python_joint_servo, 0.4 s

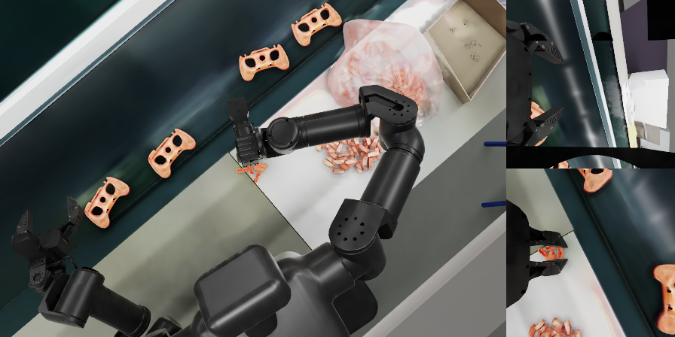R joints -51 -60 76 -126 -151 3 -82, 293 -170 14, -8 3 -100, -33 -95 0, 30. L joints 1 10 23 -132 -28 66 -61, 480 359 111, 78 -17 -60, -23 -97 -3, 108. Camera 211 -120 1350, 4 -2 -100, -54 -84 0
right.servo_j([-0.884, -1.040, 1.325, -2.203, -2.640, 0.054, -1.430])
right.gripper.move(0.030)
left.servo_j([0.015, 0.181, 0.395, -2.308, -0.486, 1.160, -1.057])
left.gripper.move(0.108)

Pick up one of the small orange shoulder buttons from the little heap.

right.servo_j([-0.903, -1.054, 1.318, -2.247, -2.644, 0.056, -1.453])
right.gripper.move(0.024)
